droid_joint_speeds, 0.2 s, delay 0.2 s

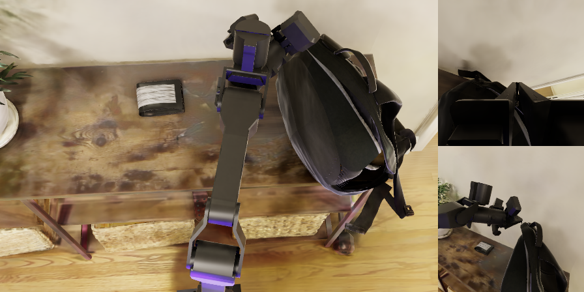R joints -16 96 93 -17 22 -54, 474 -200 664, 74 -59 -32, -8 -55 83, 3. Camera -124 -3 1530, 40 -4 -92, -10 -100 0

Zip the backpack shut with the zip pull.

[0.01, 0.04, -0.06, 0.12, -0.02, -0.19, 1.00]
